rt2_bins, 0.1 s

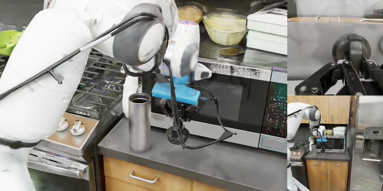R 611 198 131, 0 2 -100, -48 88 1, 19. Camera -93 -521 780, 54 69 -47, 79 -62 0

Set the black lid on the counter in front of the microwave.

0 128 128 121 129 128 128 255
